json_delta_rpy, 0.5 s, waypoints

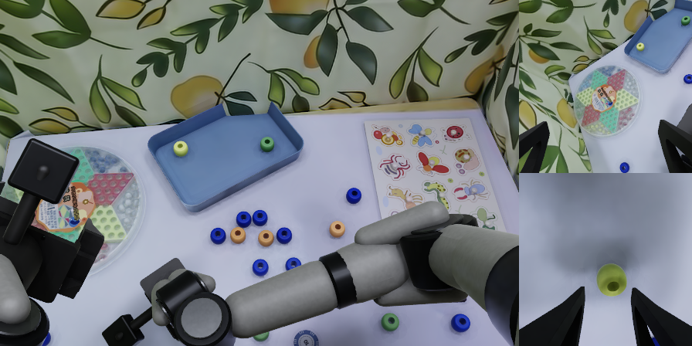R 265 140 41, 12 6 -99, 86 49 14, 38. L 282 239 368, 80 -2 -59, -34 -83 -43, 89. Camera 12 48 827, 53 -7 -85, -13 -99 0

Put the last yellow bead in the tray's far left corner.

{"right": {"position": {"x": 2.0, "y": 2.8, "z": -24.2}, "rotation": {"roll": -0.1, "pitch": 0.1, "yaw": 0.1}, "grip": 0.44}}
